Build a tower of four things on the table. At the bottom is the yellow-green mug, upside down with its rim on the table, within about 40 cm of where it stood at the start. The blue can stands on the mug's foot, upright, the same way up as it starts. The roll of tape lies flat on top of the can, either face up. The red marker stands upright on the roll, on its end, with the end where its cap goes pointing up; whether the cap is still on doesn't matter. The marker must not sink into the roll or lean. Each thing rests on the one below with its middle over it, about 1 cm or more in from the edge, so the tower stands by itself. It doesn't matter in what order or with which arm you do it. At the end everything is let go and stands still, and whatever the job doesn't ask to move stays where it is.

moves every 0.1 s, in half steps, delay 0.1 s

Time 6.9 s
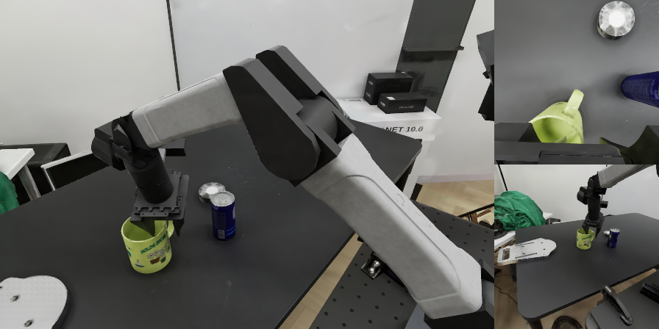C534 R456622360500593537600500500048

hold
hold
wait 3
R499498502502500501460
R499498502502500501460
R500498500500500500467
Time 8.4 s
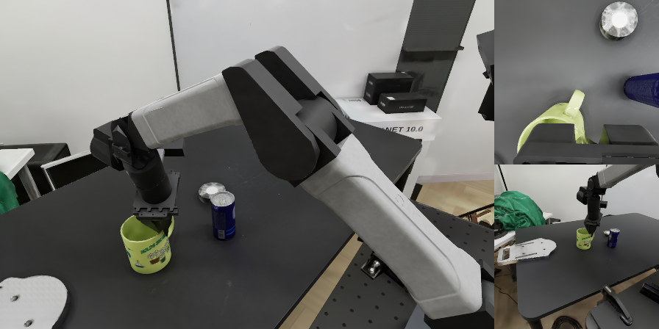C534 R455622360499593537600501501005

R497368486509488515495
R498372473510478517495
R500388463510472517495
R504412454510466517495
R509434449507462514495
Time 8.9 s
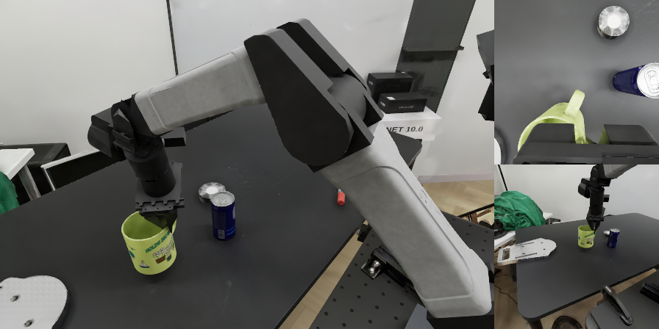C534 R460613353496593537599500511005

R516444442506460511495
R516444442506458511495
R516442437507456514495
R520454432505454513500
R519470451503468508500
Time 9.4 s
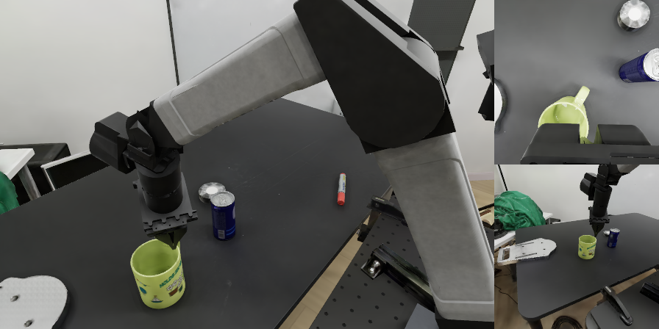C534 R465610340483592536593502537000

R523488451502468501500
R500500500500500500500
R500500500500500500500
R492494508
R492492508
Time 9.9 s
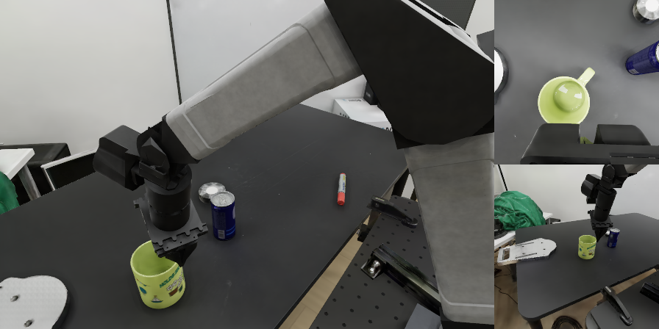C534 R468612334481593532588501548000

R492492508
R492492508
R492492509
R492492509
R492492508
R492494508
R493488517500512504540
R492482525500522504540
R492478534501534503539
R496482540500542500517
R497490542500548500500
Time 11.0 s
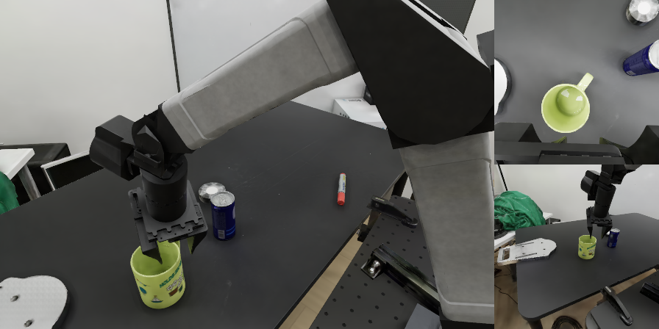C534 R467609336483593534592503540048

R495496543500550500500
R495514541500546500500
R495532537502542501500
R502542525502530501500
R506542518501520498500
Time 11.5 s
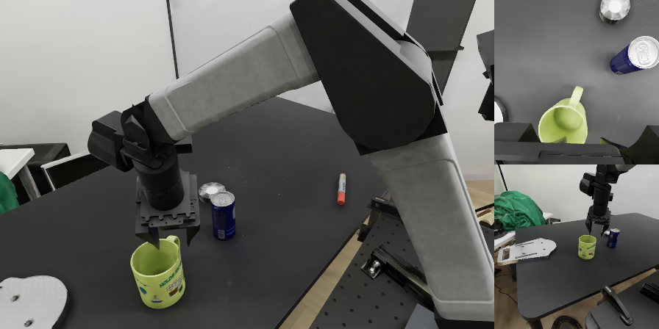C534 R465611342492593536599503515048

R505534513502512501500
R511532509501508498500
R517532507500506496500
R523538503499506491500
R525542502499506491500
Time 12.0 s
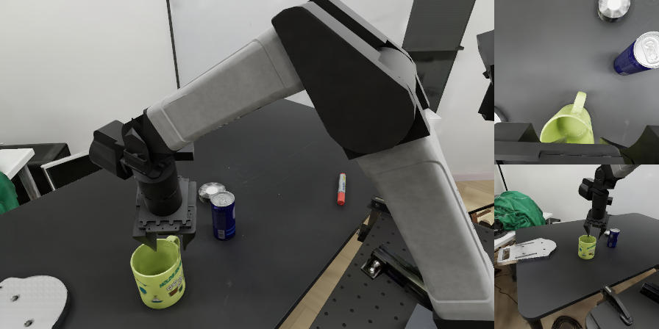C534 R462614344491592538599506510048

R525540502499504491500
R523538501499504493500
R522530500499504493500
R524526499499504493500
R524522499499504493500
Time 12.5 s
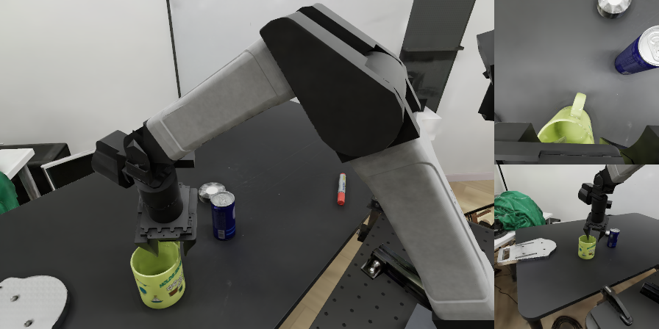C534 R462618344491592538599506509048

R523520501499502493500
R523518501499502493500
R523518501499502493500
R519516502499502493500
R512510503
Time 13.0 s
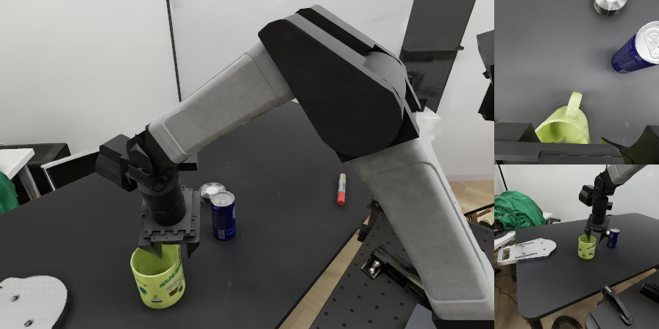C534 R464620344493592538600504508048

R506504501
R504500500
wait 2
R503502493498498499481
R503504488499498497481
R502504486499498497494
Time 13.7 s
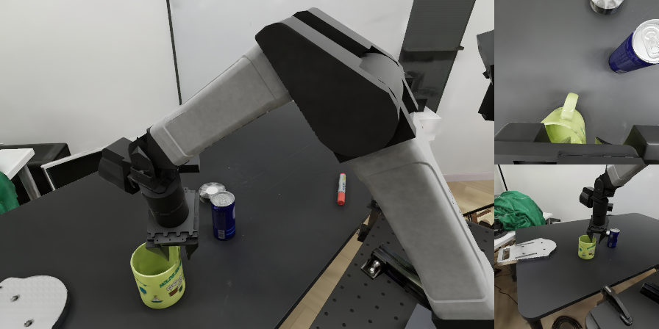C534 R465621344495593538600502508029

R499502487
R502506486499496497495
R502504486
R498500488
R496498490
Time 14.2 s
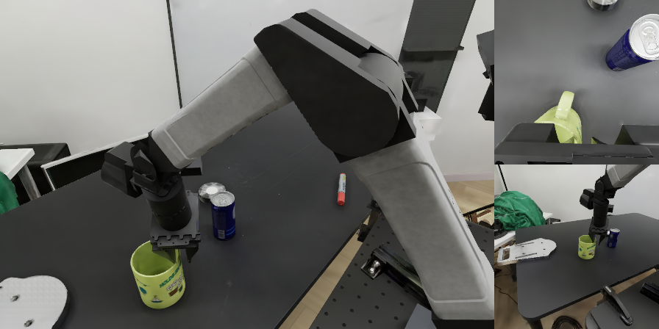C534 R467622343497593537600501508025

R495498491
R493498491
R493496491
R493496491
R494496493
R495496496
R498496499
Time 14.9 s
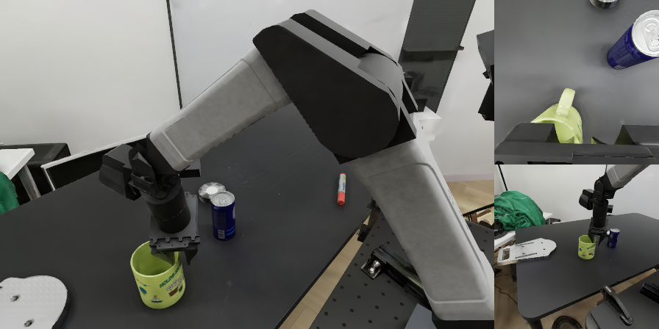C534 R467622342496593537600500509025

hold
hold
R497496501
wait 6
R497498501500500500475
R497498501500500500475
R497498501500500500488
R497498501501500503495
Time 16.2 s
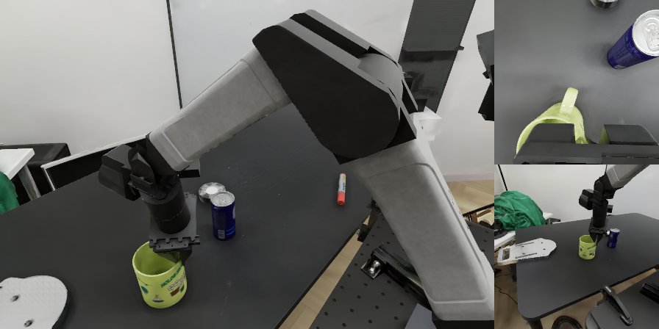C534 R467622342497593537600500509005

R497498501501500503495
R497498501499500502495
R491458501503500508495
R486420503507498514495
R496420479507482514495
R501426457507468514495
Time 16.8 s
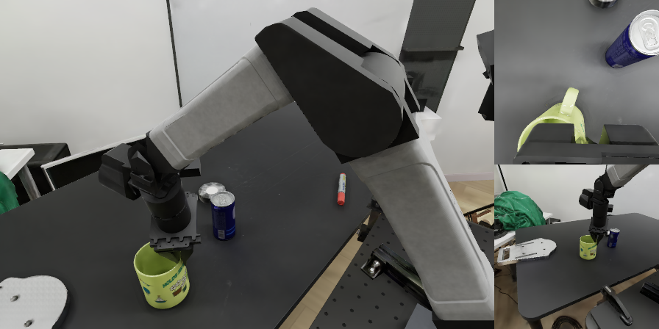C534 R468620341497593537600499510005

R510454437504456510495
R521482426500452504495
R519494445499464502495
R522496448500464500495
R513490455500466504495
